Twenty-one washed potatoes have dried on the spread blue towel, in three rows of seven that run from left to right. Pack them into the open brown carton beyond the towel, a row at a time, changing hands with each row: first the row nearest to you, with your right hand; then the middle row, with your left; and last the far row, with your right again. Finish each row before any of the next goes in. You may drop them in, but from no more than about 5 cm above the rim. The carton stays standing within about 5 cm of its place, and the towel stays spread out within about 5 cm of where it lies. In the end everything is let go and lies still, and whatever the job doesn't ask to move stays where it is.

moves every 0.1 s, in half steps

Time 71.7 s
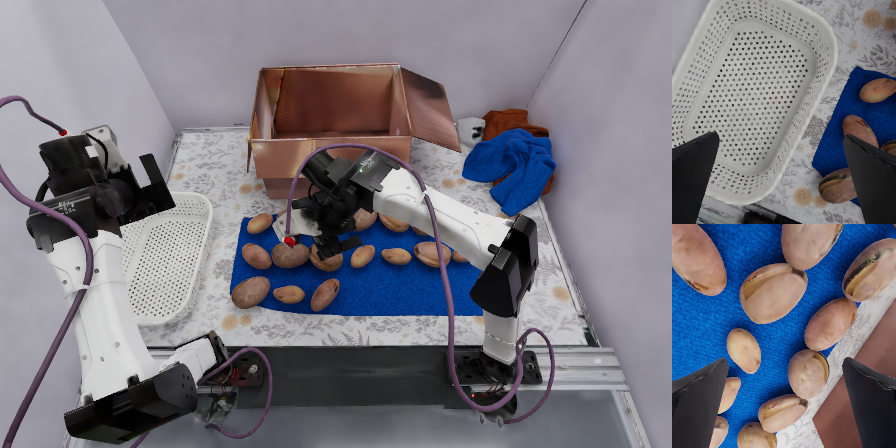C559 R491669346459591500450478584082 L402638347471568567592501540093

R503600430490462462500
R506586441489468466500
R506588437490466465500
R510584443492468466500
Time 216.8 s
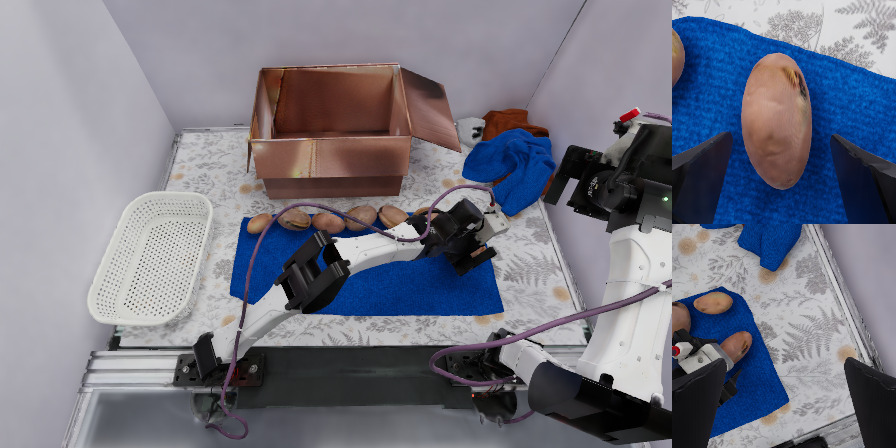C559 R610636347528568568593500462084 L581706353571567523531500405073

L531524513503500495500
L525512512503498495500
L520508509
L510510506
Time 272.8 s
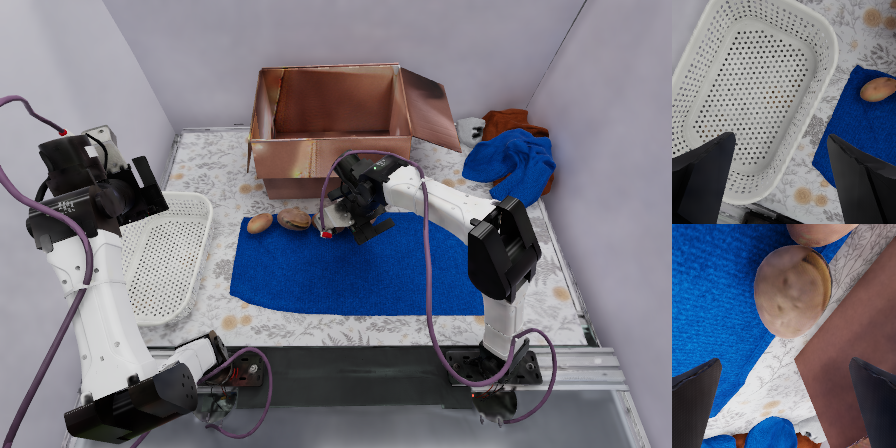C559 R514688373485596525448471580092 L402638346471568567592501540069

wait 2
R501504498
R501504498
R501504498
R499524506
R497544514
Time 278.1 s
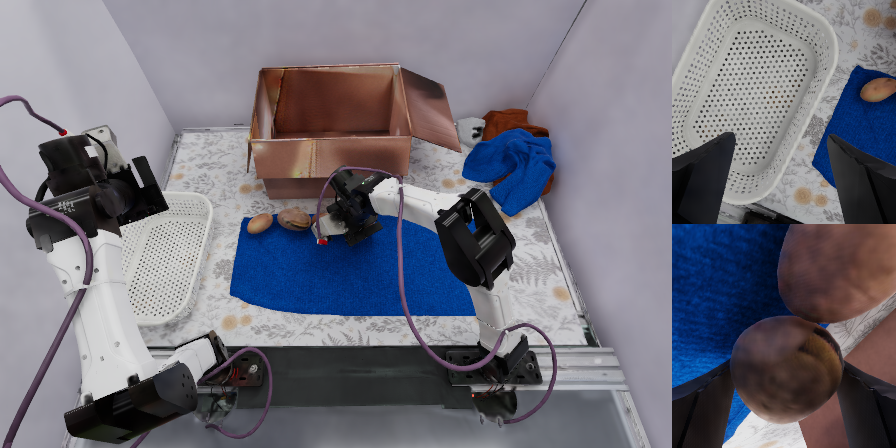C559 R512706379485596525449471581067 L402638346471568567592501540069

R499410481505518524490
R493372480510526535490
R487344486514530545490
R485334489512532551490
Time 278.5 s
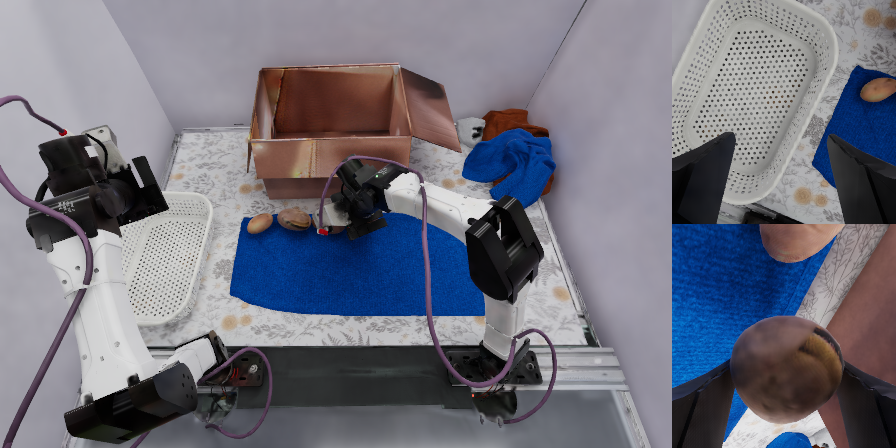C559 R513689375476592531462462584067 L402638346471568567592501540069

R489344498510534552490
R492354509507534552490
R494354531507534552490
R491344548511534557490
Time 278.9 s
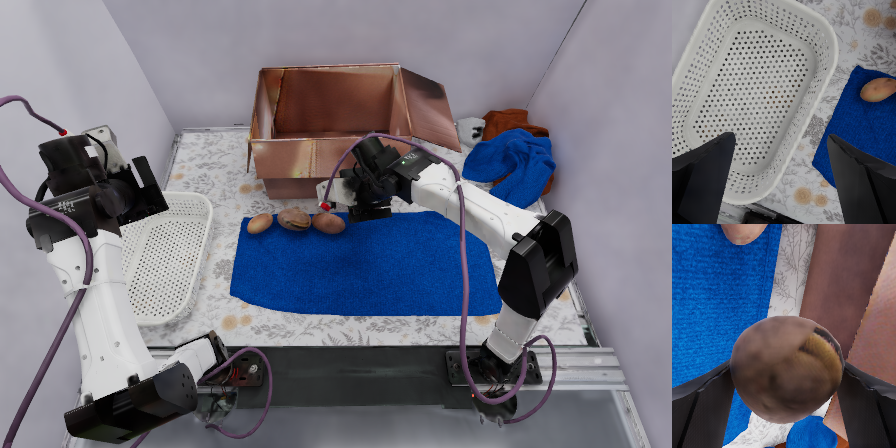C559 R515670375465586538484455588067 L402638346471568567592501540069

R488336558514534561490
R488334560515532562490
R488336565515530562490
R491340568515530562490
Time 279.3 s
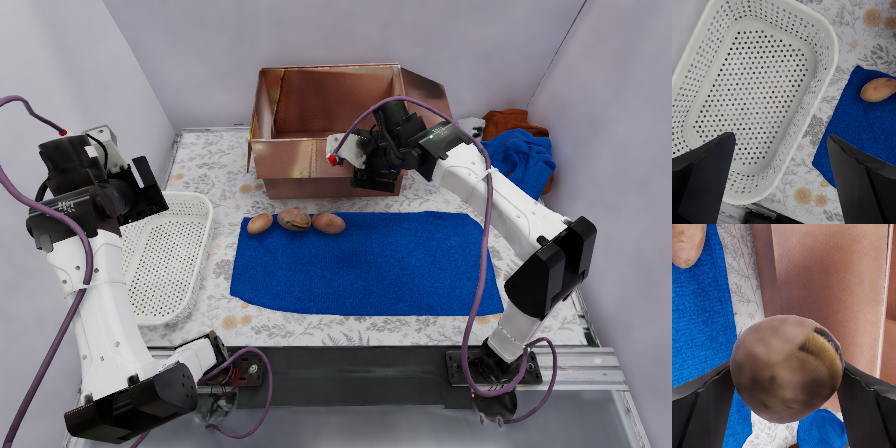C559 R516651383454574548510450586067 L402638346471568567592501540069

R492346574515530562490
R491356580513528563490
R489376588511528562490
R485396598509526561490
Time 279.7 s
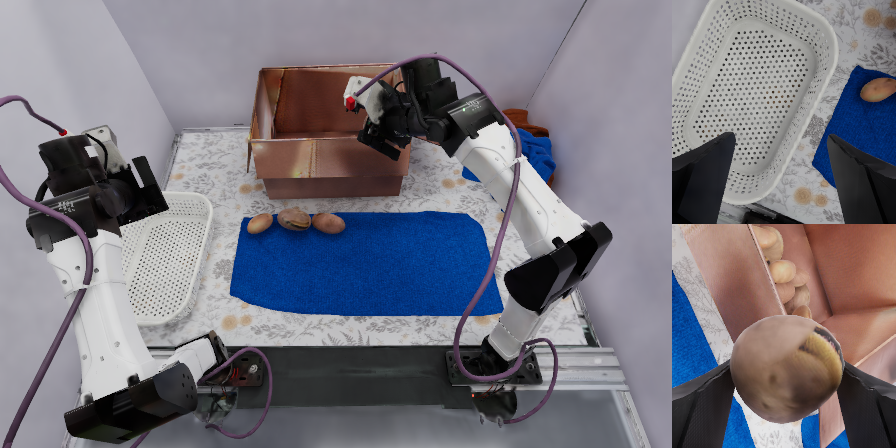C559 R520632392447560560537452580067 L402638346471568567592501540069

R482426607506526559490
R480436615505526560490
R475440592511518550490
R474452593509518549490
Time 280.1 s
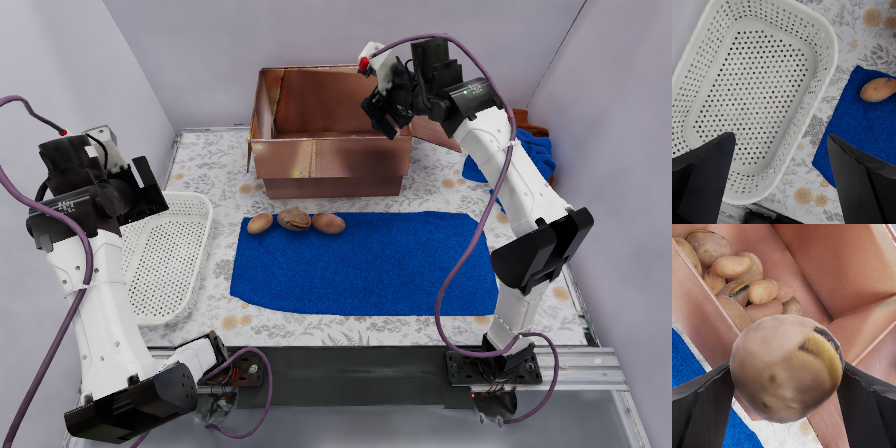C559 R521631403446554565555464576067 L402638346471568567592501540069

R473462595508520551490
R471458587511514545490
R475480587508516542490
R476490578506514538490
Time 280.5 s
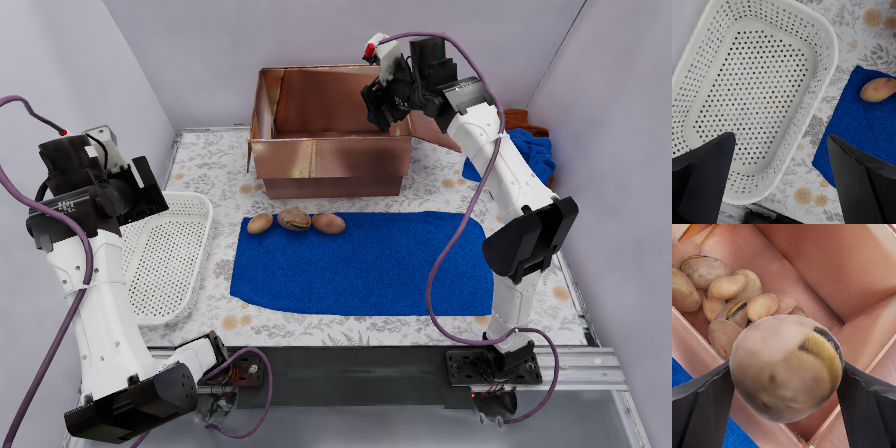C559 R520635411446551567568478570067 L402638346471568567592501540069

R472486574508514539490
R473482567511510534490
R476482562511508529490
R480482555510506527490
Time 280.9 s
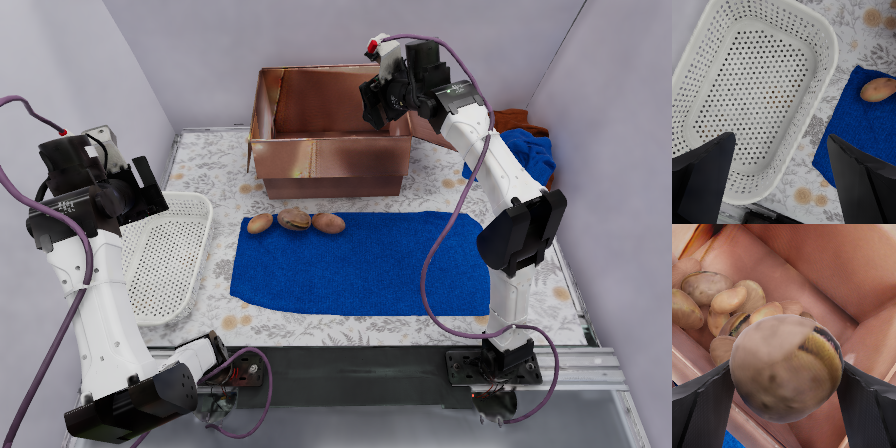C559 R519640416446550568574489566067 L402638346471568567592501540069

R479480553511504525490
R479478548513504521490
R479474548516502521490
R480472546516502521490
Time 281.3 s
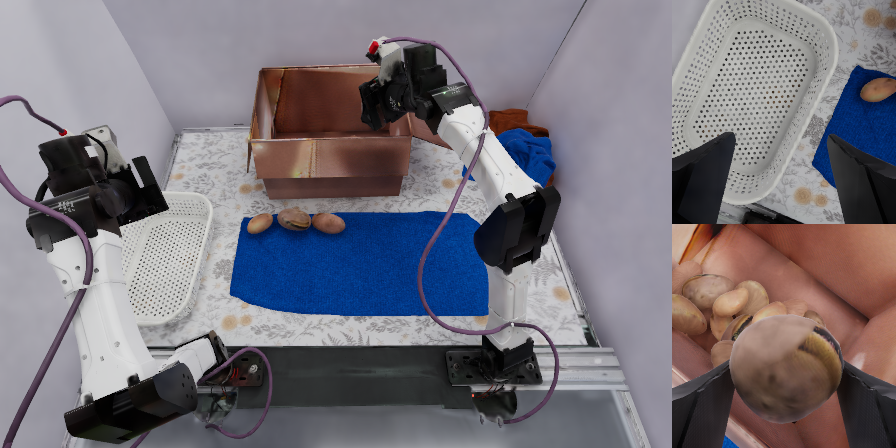C559 R519643418447550568576494564067 L402638346471568567592501540069

R480472546516502521490
R482478547514502520490
R483478546515502518490
R483474541517500514519
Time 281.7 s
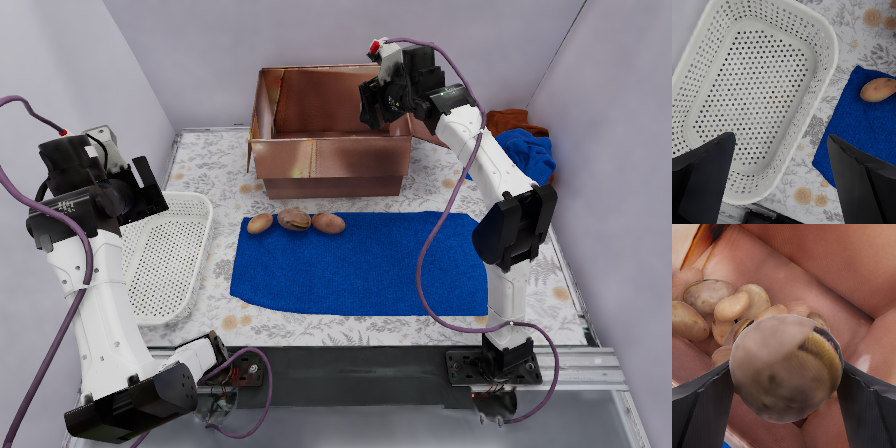C559 R518645419447550568578498563067 L402638346471568567592501540069

R485466538520500514519
R486462536520498514518
R487470531516498512500
R490478526513498510500
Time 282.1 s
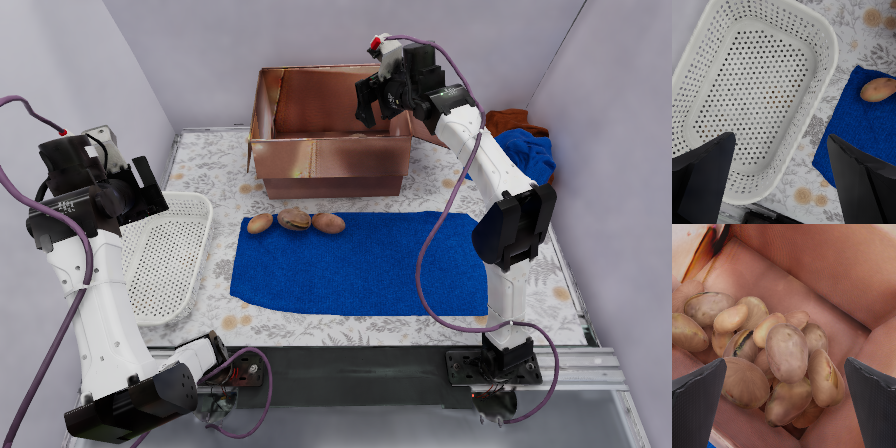C559 R517642421445545570578497563085 L402638346471568567592501540069

R491482525511498509500
R494488519508500507500
R494496515
R496502507
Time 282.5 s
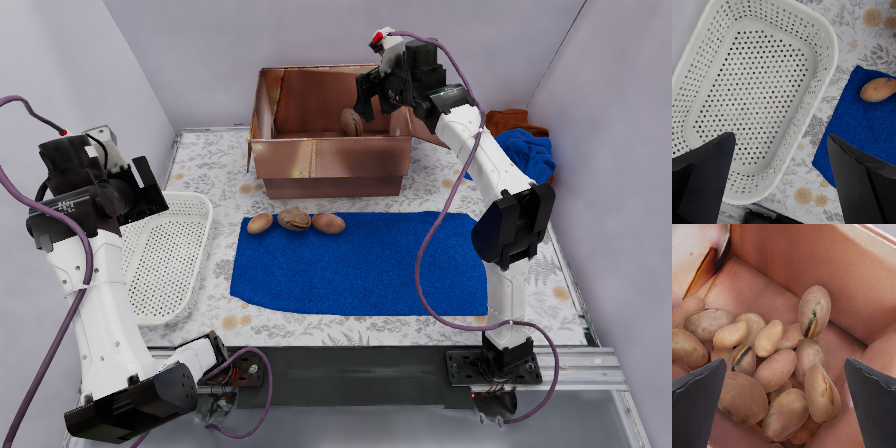C559 R517640424444540572578497563085 L402638346471568567592501540069

R499504502
R498504499
hold
hold
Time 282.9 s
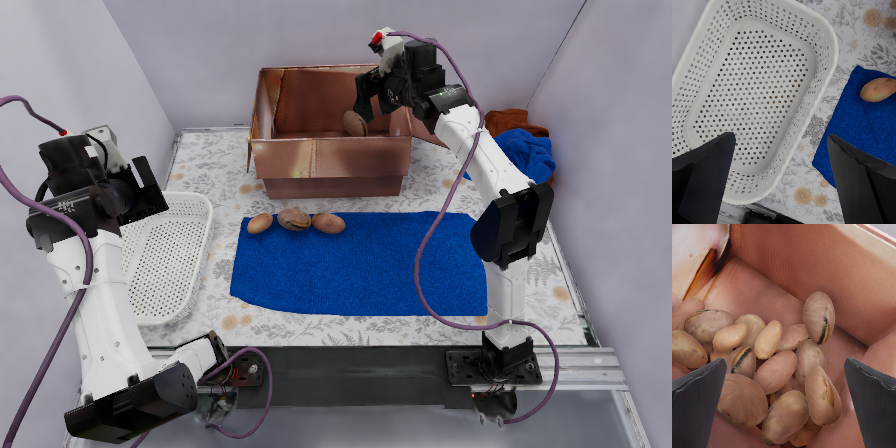C559 R516640424444540572578497562085 L402638346471568567592501540069

R495494469500496496489
R487486442500490493489
R485484429500488493491
R481472408502486489500
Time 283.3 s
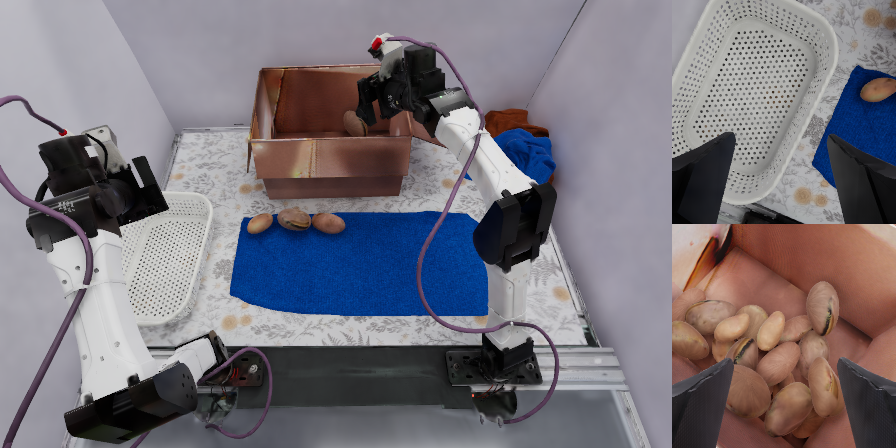C559 R516642421444543571577498563074 L402638346471568567592501540069

R473460390506482490500
R470464384504480489500
R473482383503480486500
R476496389504480484500
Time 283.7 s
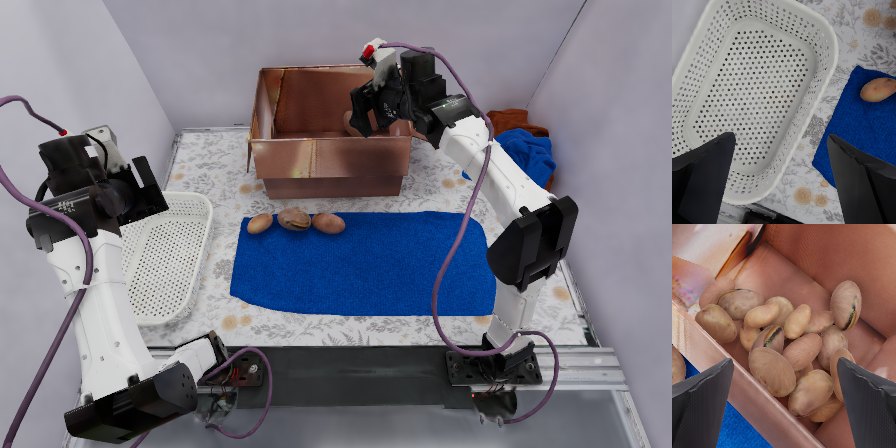C559 R512637407439543566571494570074 L402638346471568567592501540069

R482516395501480482500
R481532401501480482500
R479540407503480483500
R481544413503482483500
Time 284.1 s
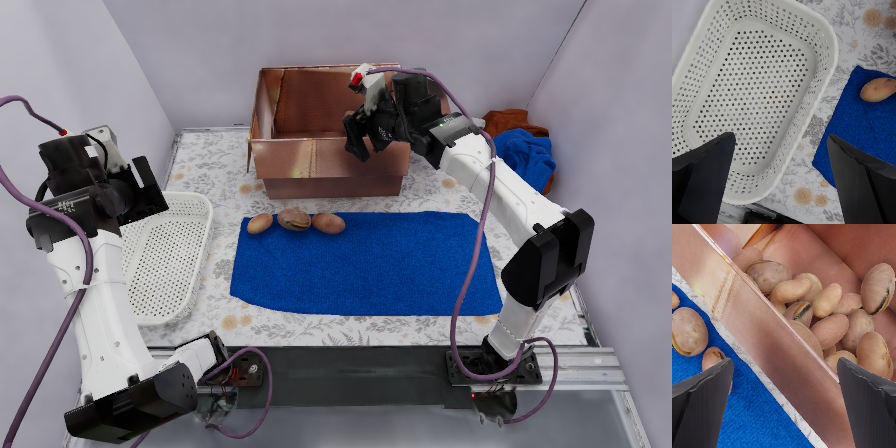C559 R508643394436549559564491577074 L402638346471568567592501540069

R478550423504480484500
R479554432506480485500
R483556442506482485500
R481564445505482487500
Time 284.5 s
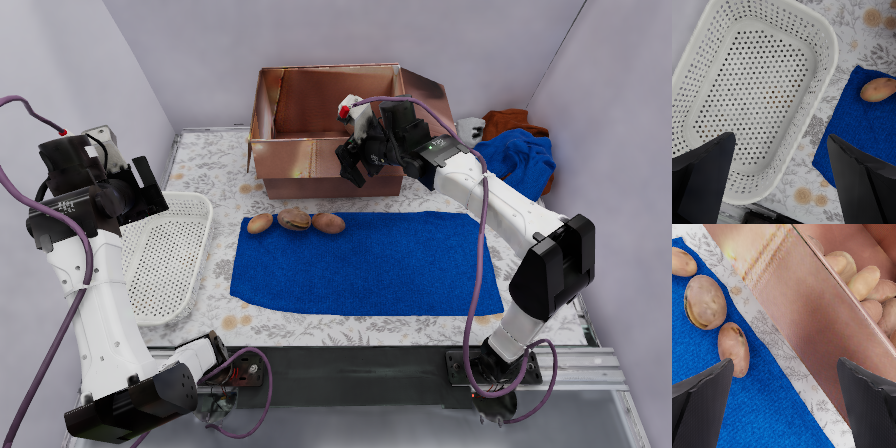C559 R504653385434554552556488582074 L402638346471568567592501540069

R480564447507482488500
R480562450507482488500
R481564452507480488500
R479562456508480491500
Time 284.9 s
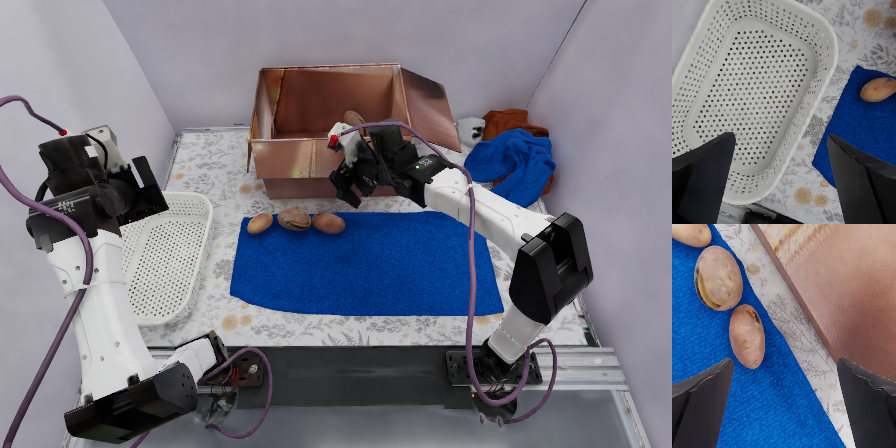C559 R501665379433558547549486586074 L402638346471568567592501540069

R483566458508480491500
R480574459505480491500
R480570463505480491500
R479566467504482493500
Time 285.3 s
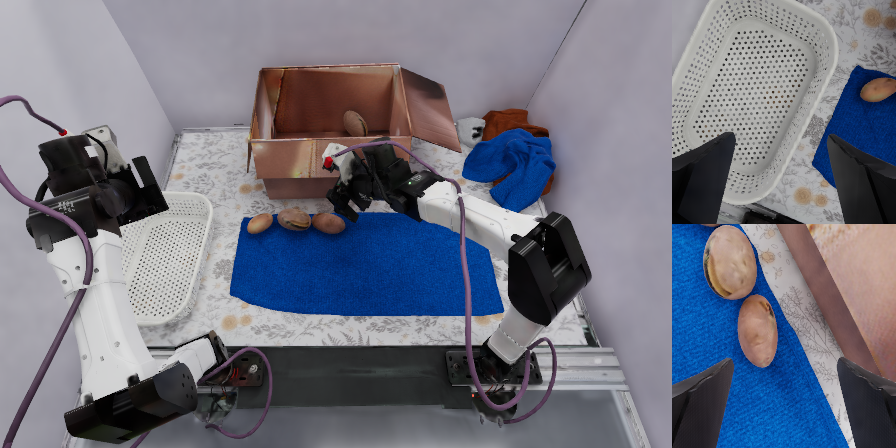C559 R499673376432559544542483589074 L402638346471568567592501540069

R482564471502484492500
R486564471501486491500
R488558472501486491500
R490552473500486493500
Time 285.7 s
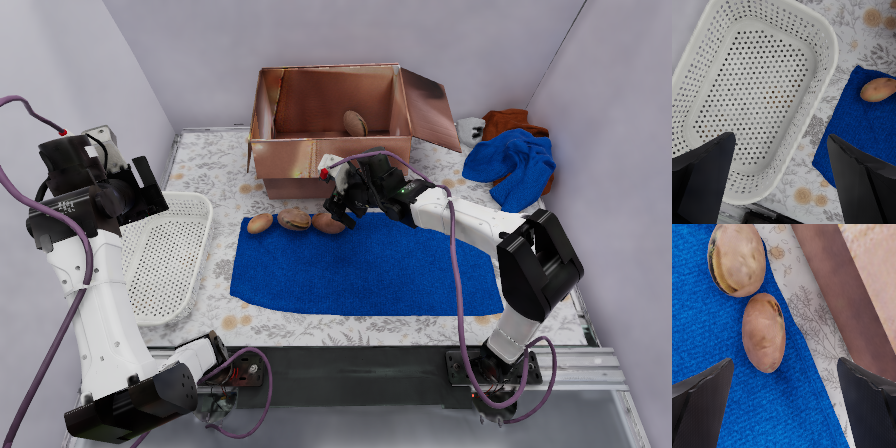C559 R497679375431559542538481590074 L402638346471568567592501540069

R492548474500488493500
R493548473498488492500
R494548471498490492500
R494548471498490492500
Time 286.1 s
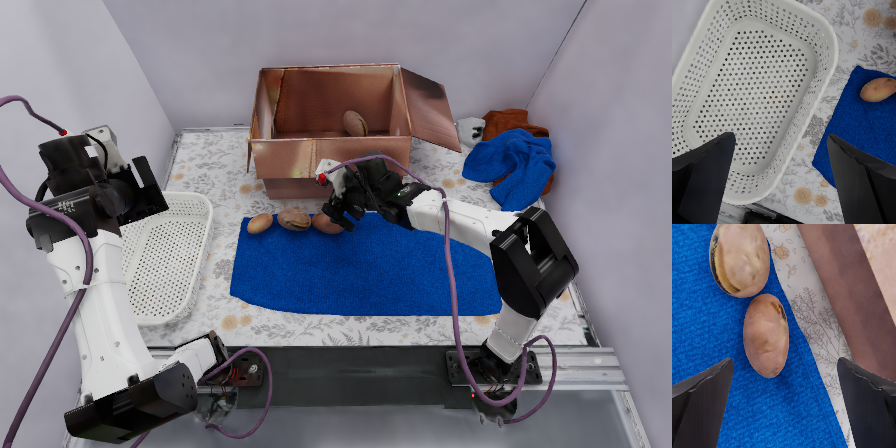C559 R496682375431559541536480591074 L402638346471568567592501540069

R496550470495490493500
R500544472495490493500
R502536473497492494500
R502532473497492494500
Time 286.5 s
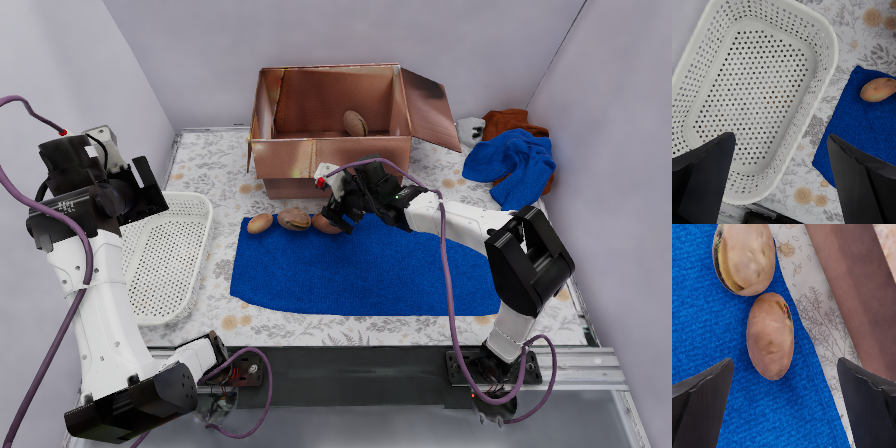C559 R495684374430560540535480592074 L402638346471568567592501540069

R502528473497492494500
R502528476497492494500
R502528473497492494500
R501524478497494494500
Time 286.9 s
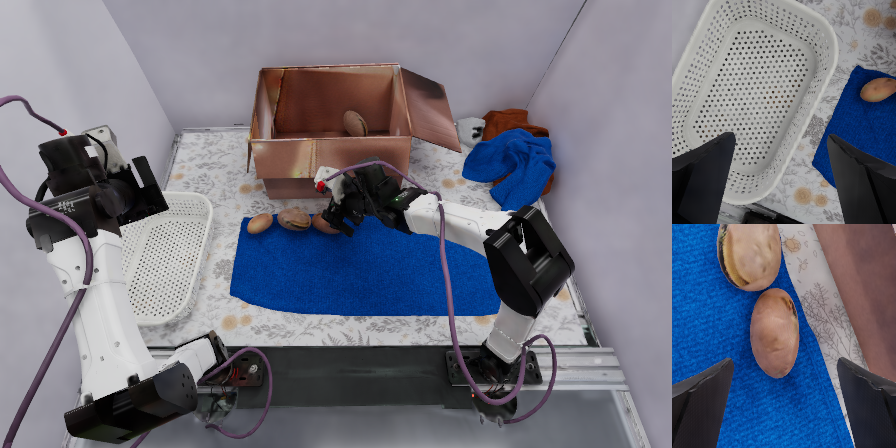C559 R495686373431561538533480592074 L402638346471568567592501540069

R500516484498496496500
R500506493
R504504498
R503502499
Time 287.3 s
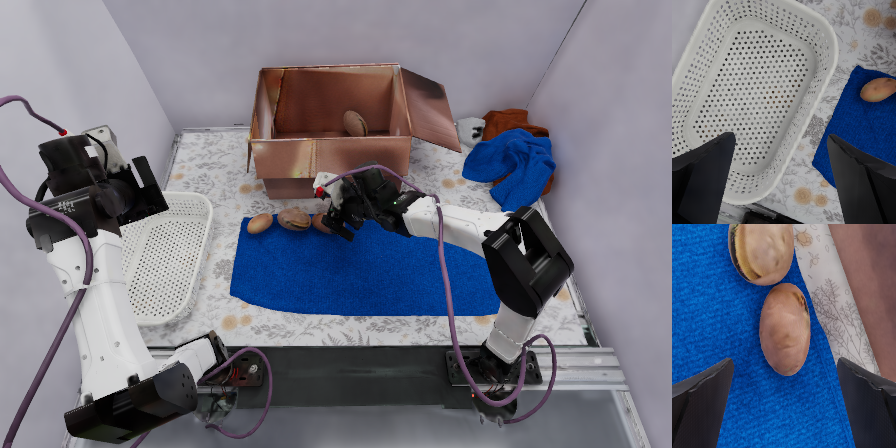C559 R495688371431562536531480593074 L402638346471568567592501540069

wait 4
R491516504
R480536507
R473554515
R469566517
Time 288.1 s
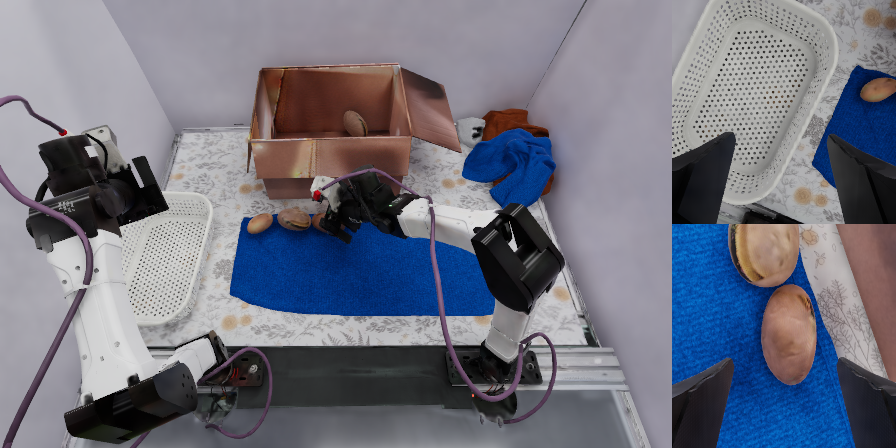C559 R493693371431563535530481593074 L402638346471568567592501540069

R472558521
R473542526
R473528526505504503500
R472520528506504506500
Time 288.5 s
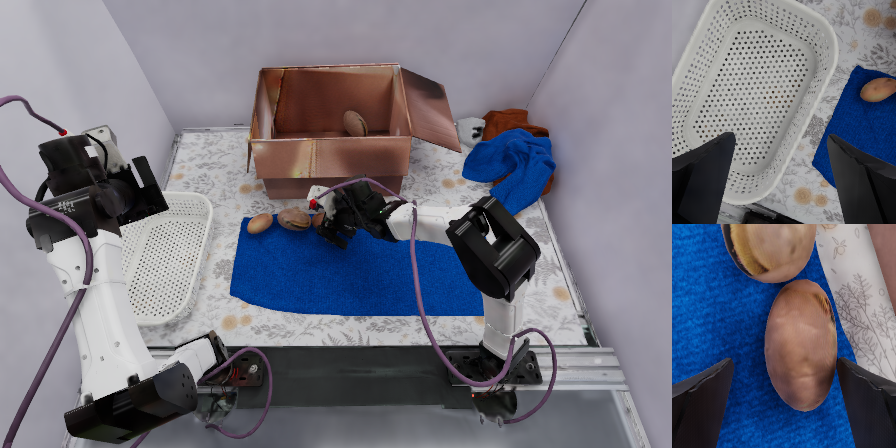C559 R491704373432565533529483594074 L402638346471568567592501540069

R473510526506504506500
R474502529508504507500
R477490528508504507500
R481490521507504504500
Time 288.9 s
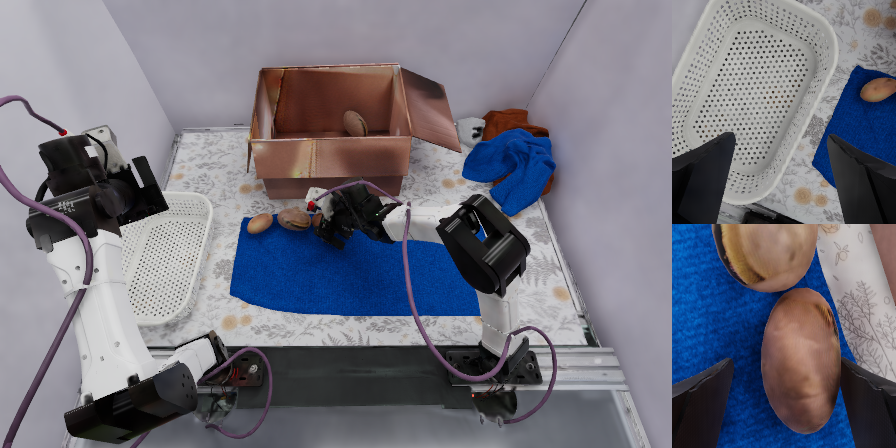C559 R489706374431564534529482594074 L402638346471568567592501540069

R486490517505504503500
R489492515503504502500
R489492515
R489492515
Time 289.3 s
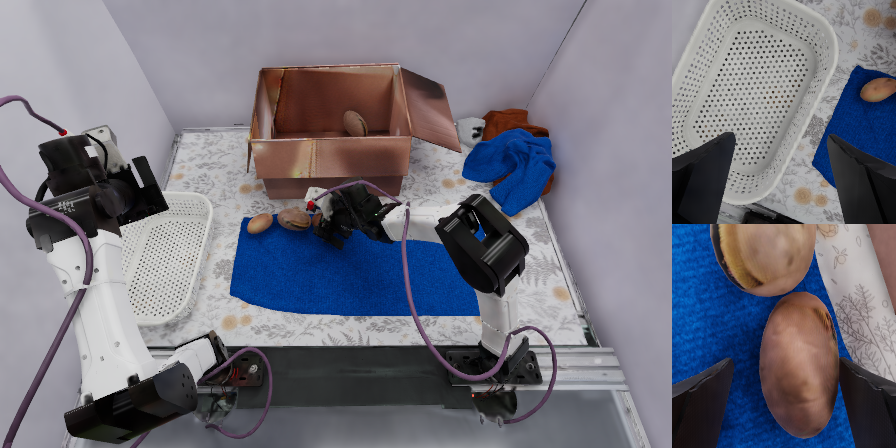C559 R489706375431563534529481594074 L402638346471568567592501540069

R490492513
R495492509
R499492506502504501460
R499494506502502501460
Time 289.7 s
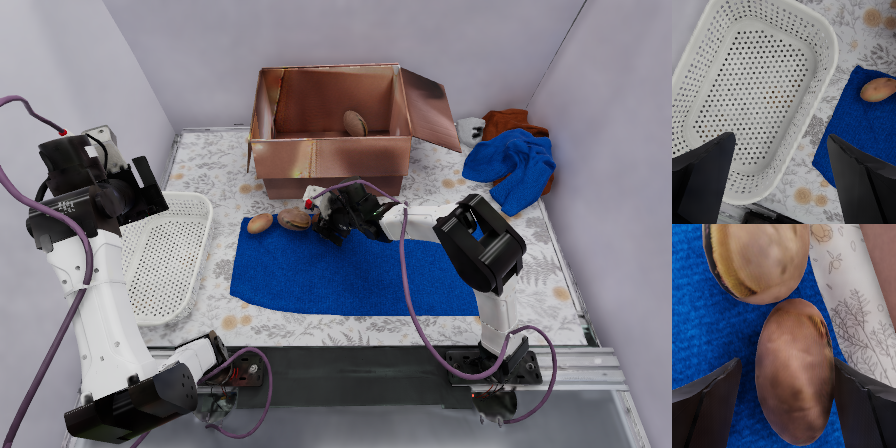C559 R488706376431563536531481593056 L402638346471568567592501540069

R498492503502502501460
R500496500500500500460
R500496500500500500460
R500496500500500500460
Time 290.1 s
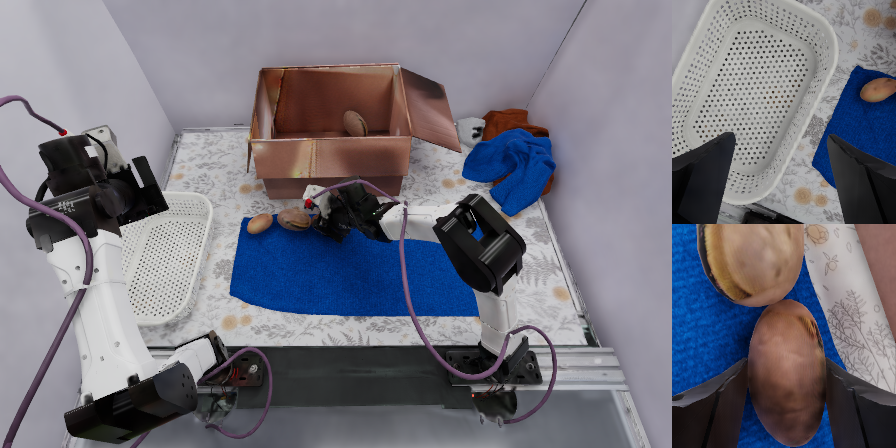C559 R488706376431563537532480593050 L402638346471568567592501540069

R500472500501502503490
R501450498
R502410497502506508490
R506370494505510512490
R506326497509512517490
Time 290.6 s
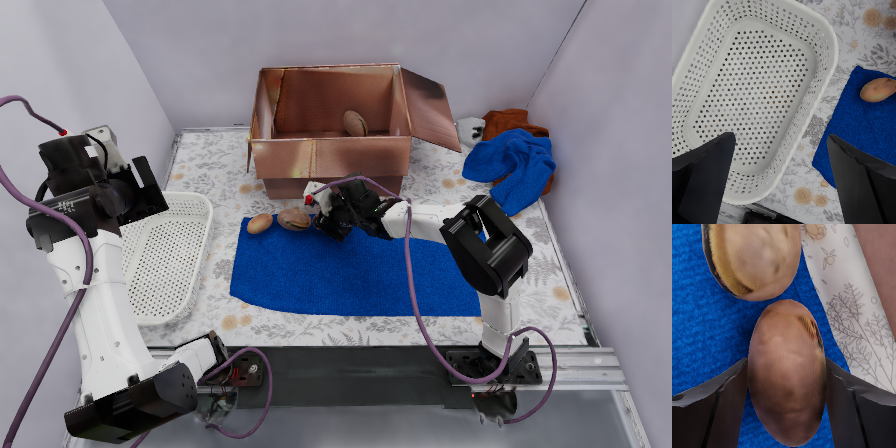C559 R489700375433564537534483592050 L402638346471568567592501540069

R501346503512510516490
R502344504509510517490
R512358503505514515490
R524356502501516514490
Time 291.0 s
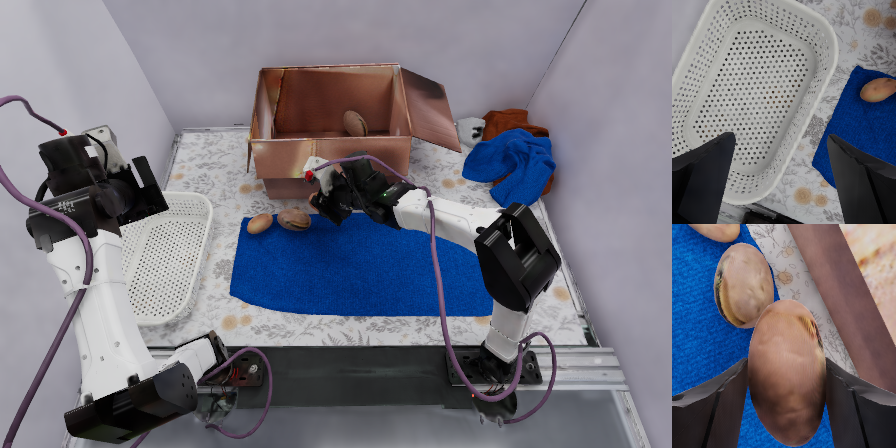C559 R489679376430557543540482590050 L402638346471568567592501540069

R529338517504518516490
R532320532509520521490
R527364529508516518490
R539376541506518517490
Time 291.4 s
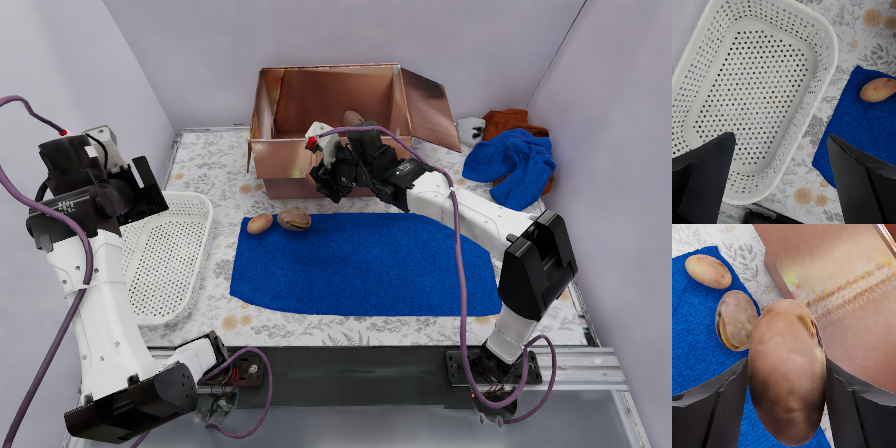C559 R489658379428549549547483586050 L402638346471568567592501540069

R546386549504520516490
R548370569505524519490
R548354585510526522490
R548374601508526523490
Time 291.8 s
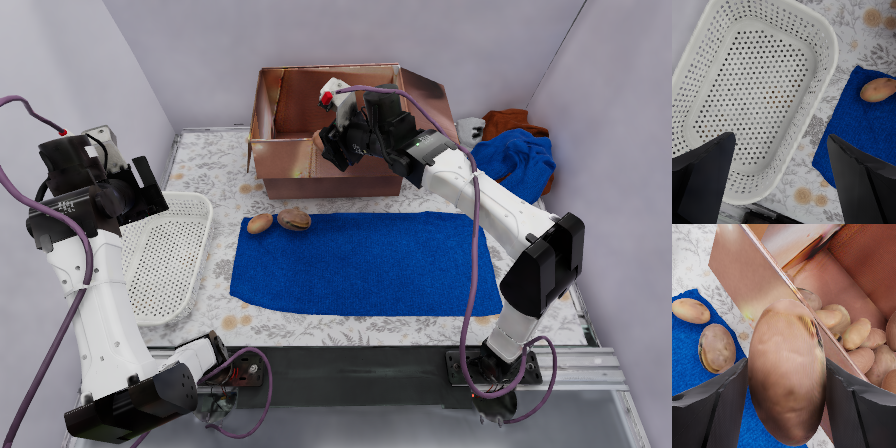C559 R494636389429539559558485580050 L402638346471568567592501540069

R547408610502526520490
R542458612496526516490
R539490605492524514490
R531502591493520512490
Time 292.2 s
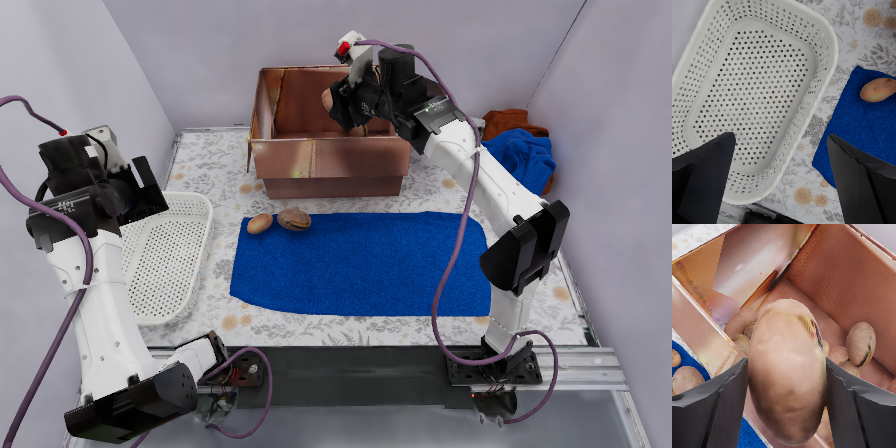C559 R499628406434533567568490572050 L402638346471568567592501540069

R525518581494518510490
R521520572497516510490
R520522562497514510490
R519512552499512509490
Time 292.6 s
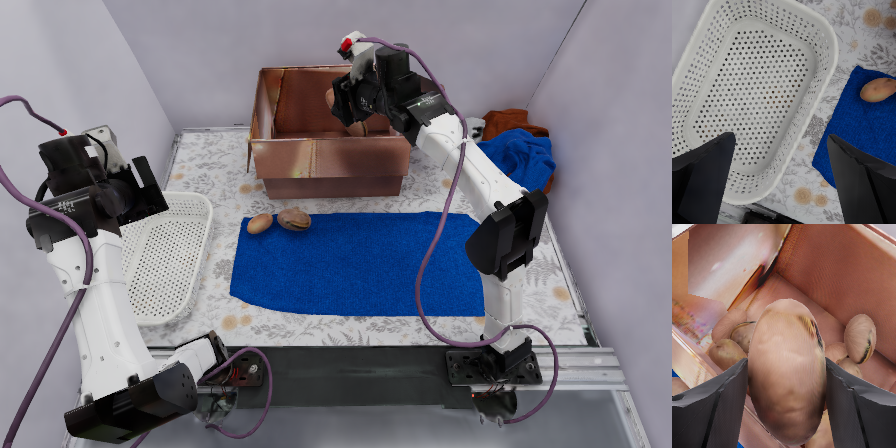C559 R500636414437536569573496569050 L402638346471568567592501540069

R517502547502512508490
R517492539507510508490
R514488536508510507490
R515488534508508507490
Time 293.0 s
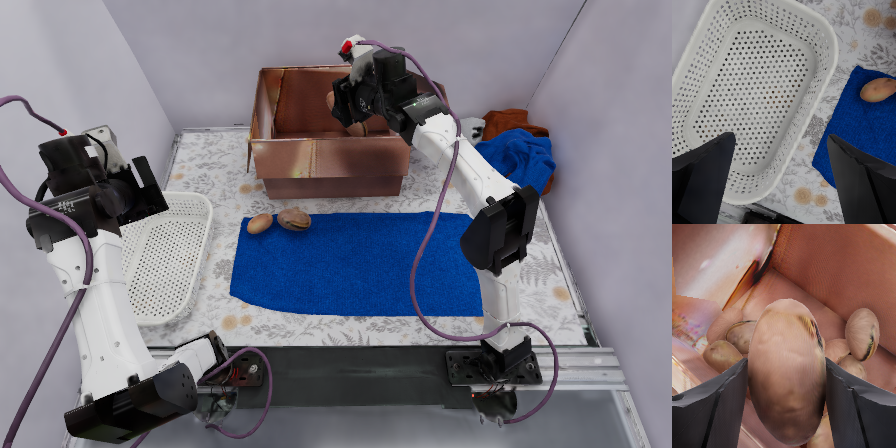C559 R500639417439538569575499567050 L402638346471568567592501540069

R514490536508508507490
R517490535508508507490
R517488535509508508490
R517486535510508506490
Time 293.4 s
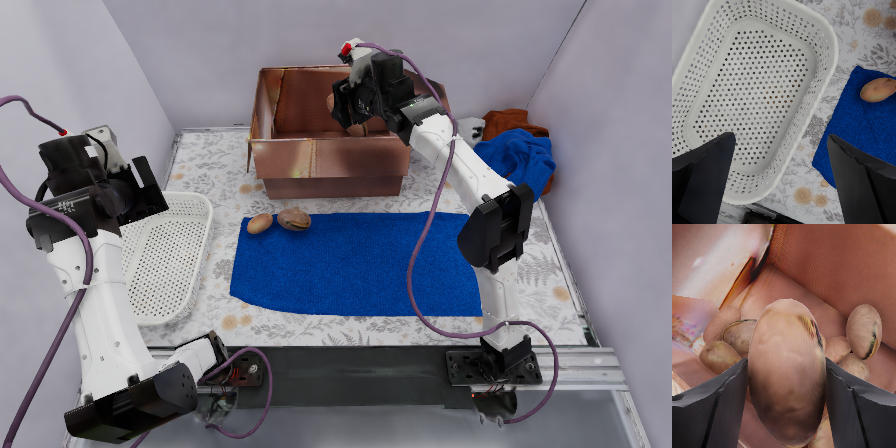C559 R500642419439539570576501565050 L402638346471568567592501540069

R516480532510508506490
R516482528510506506521
R516478525510506506521
R517474523510506506520
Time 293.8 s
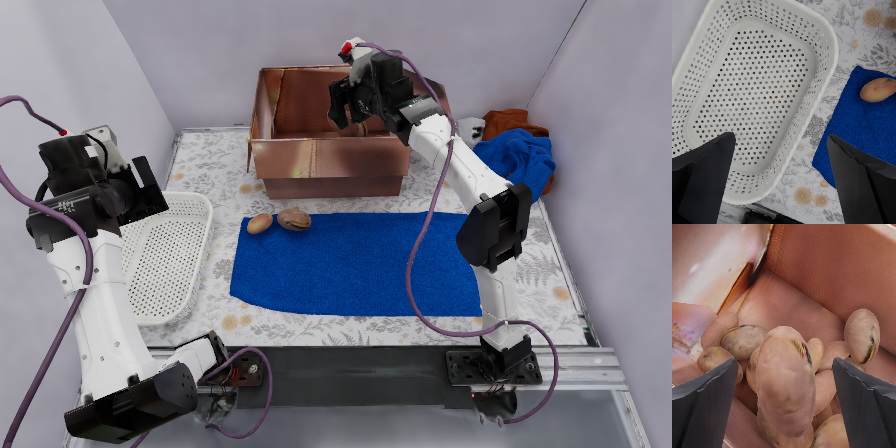C559 R499642420440537571576501565068 L402638346471568567592501540069

R519480520508506502500
R520486518506506501500
R519488515504504500500
R512496511
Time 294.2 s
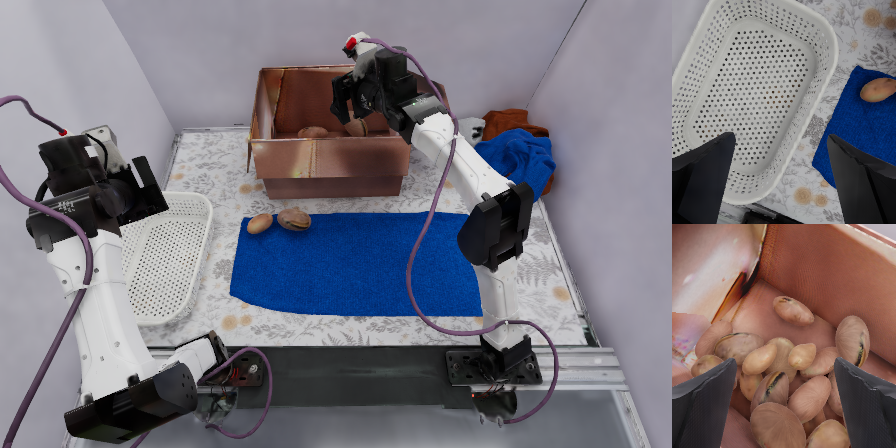C559 R502640423441534573578500563069 L402638346471568567592501540069

R504500505
hold
R495508497
R495510497
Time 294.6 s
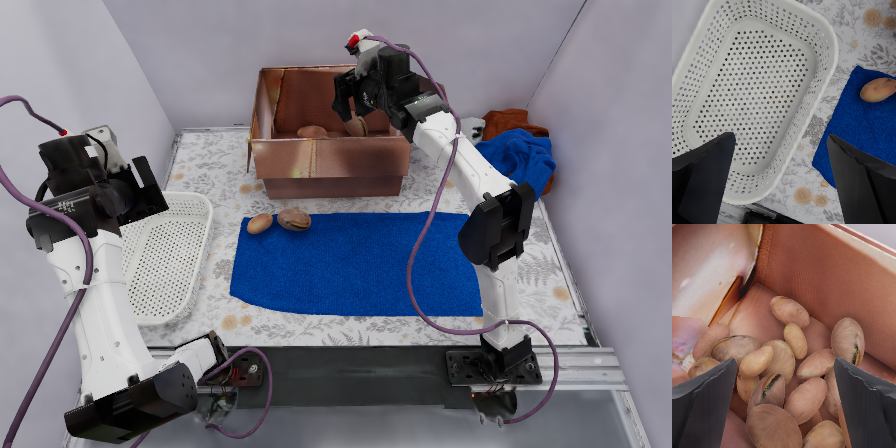C559 R502639423441533574578500563069 L402638346471568567592501540069

R497510498
R497508498
R497508498
R497508498
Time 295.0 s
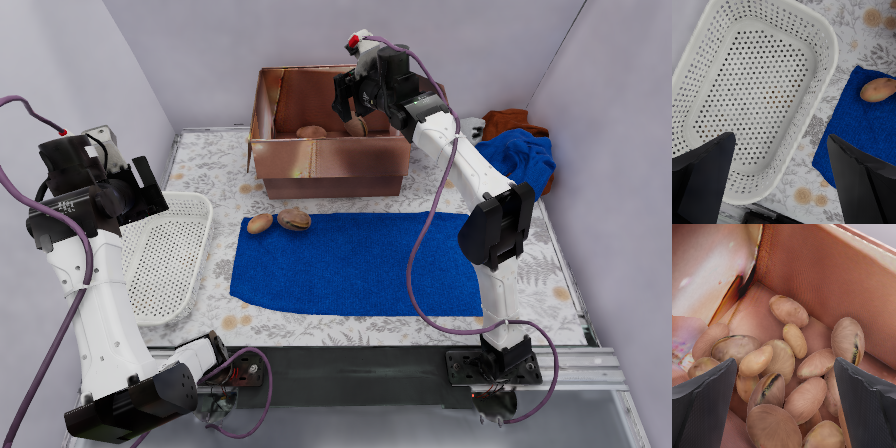C559 R502639423441534573578500563069 L402638346471568567592501540069

R497506498
R498504496
R498502496
R498502496
hold
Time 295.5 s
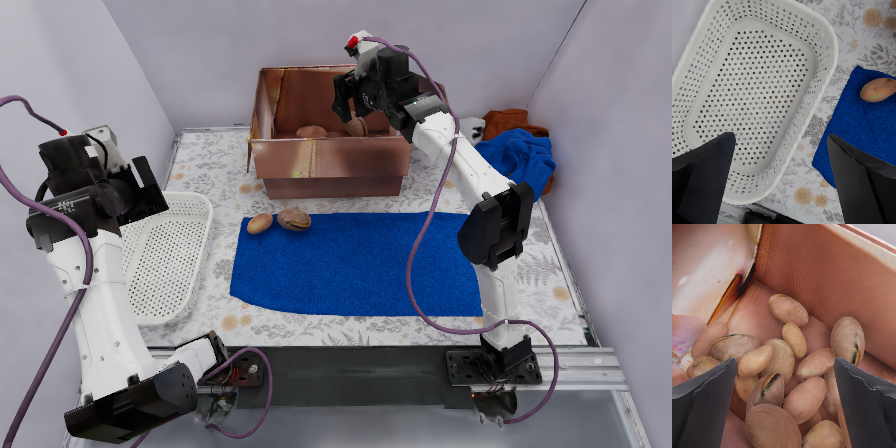C559 R502640423441534573578499563069 L402638346471568567592501540069

R490494469501496498523
R482486443504490498523
R480482431505488496517
R473456411511486497500
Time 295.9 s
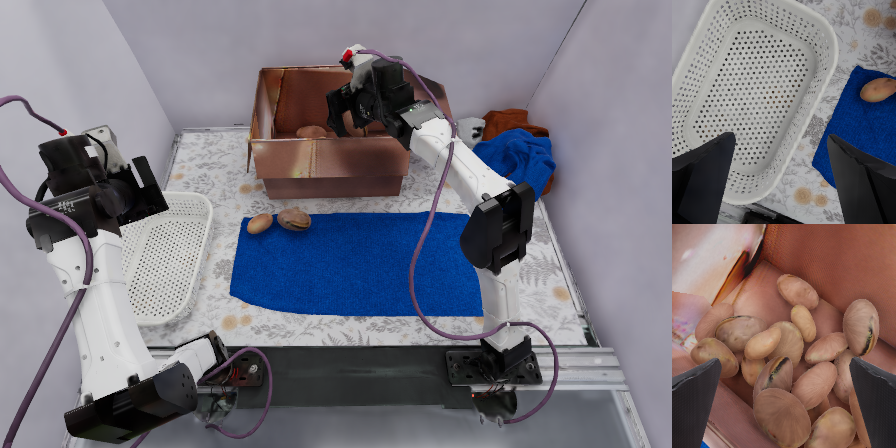C559 R501646419441539570576499565092 L402638346471568567592501540069

R471430405519484499500
R475428403521484500500
R474442404521484500500
R472462408520484498500
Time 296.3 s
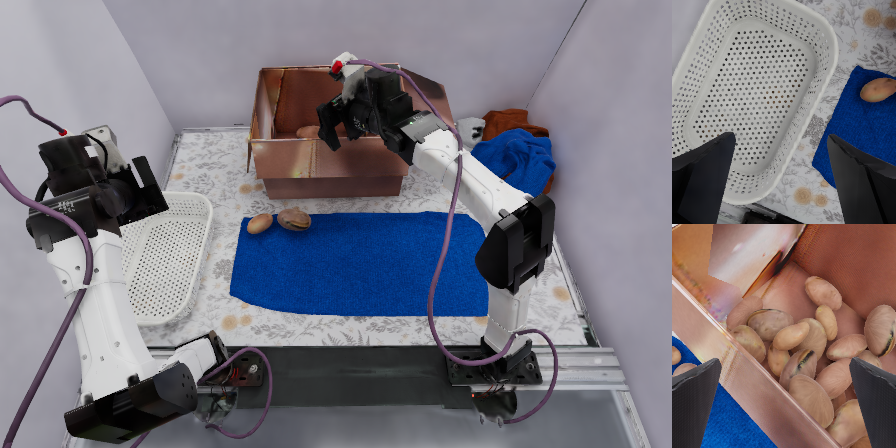C559 R495640404434537566569494572092 L402638346471568567592501540069

R475482414516484496500
R473500418516484496500
R474508421516482496500
R478510425516484496500
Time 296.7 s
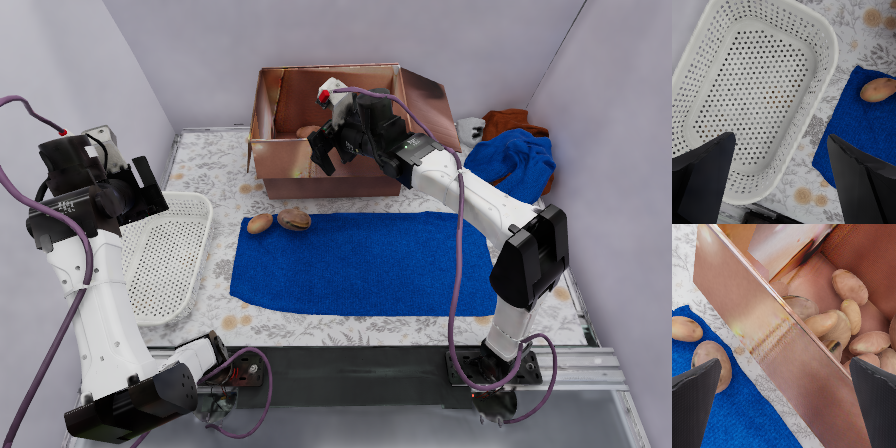C559 R490645391430539560561488578092 L402638346471568567592501540069

R476516433517484498500
R475522439517484498500
R475528447516484500500
R475536451516484500500
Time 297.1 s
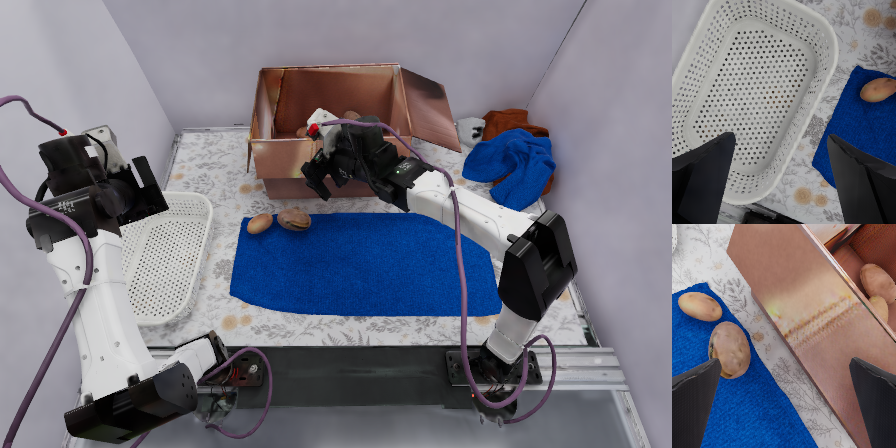C559 R486654382427540555553483583092 L402638346471568567592501540069

R475540456515484502500
R477538457515484502500
R475536460515484502500
R472540461514482503500
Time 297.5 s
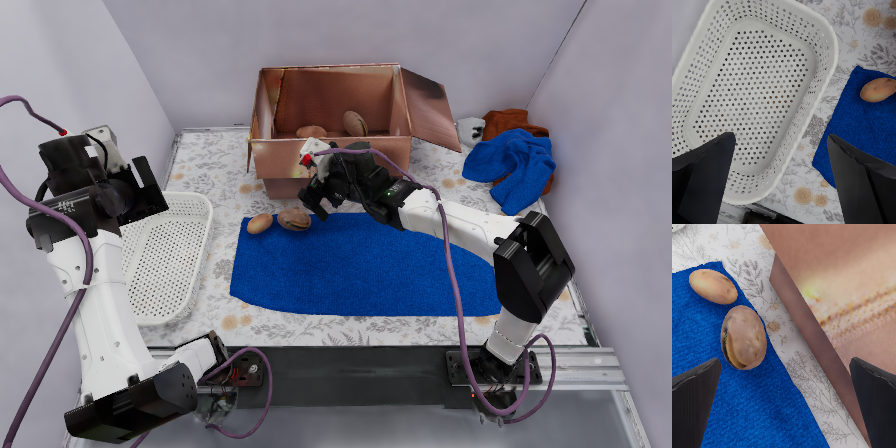C559 R483664376425541551546479586092 L402638346471568567592501540069

R473544463514482503500
R473558463511482502500
R472562465509482501500
R472566468507482500500
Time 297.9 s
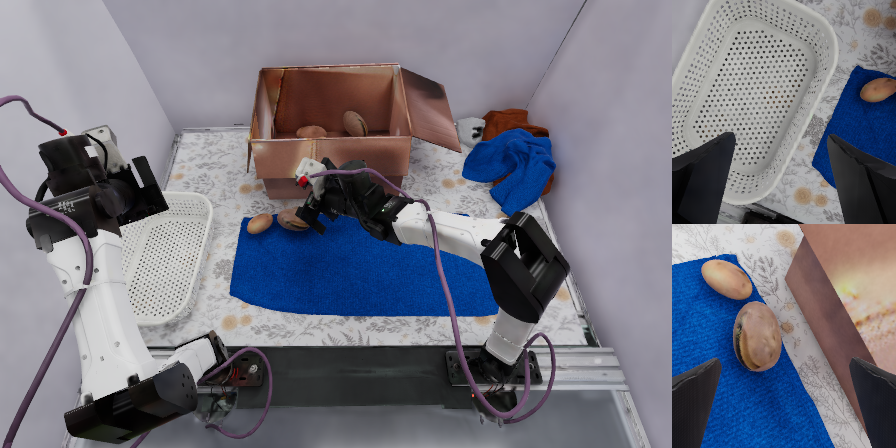C559 R480672372422540548541474588092 L402638346471568567592501540069

R478556474506484501500
R482544478506486501500
R484532479505488503500
R484528479503488502500
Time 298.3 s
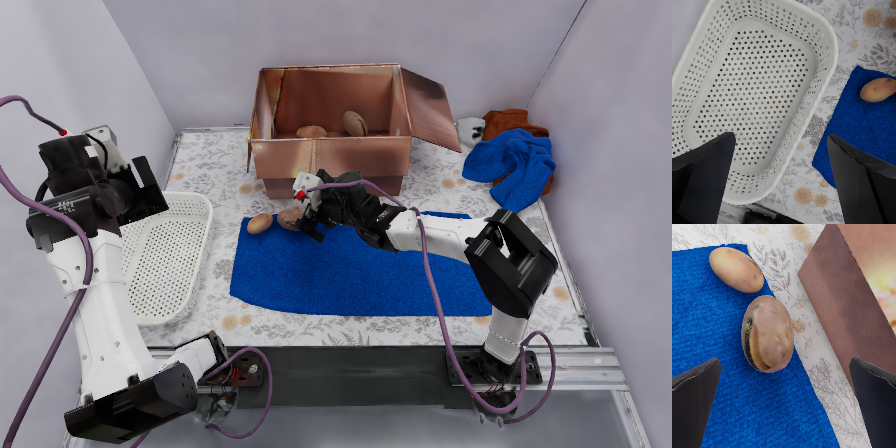C559 R478678371420539546537471588092 L402638346471568567592501540069

R485530478502488501500
R490532478502490501500
R491534479500490500500
R492534477500490500500
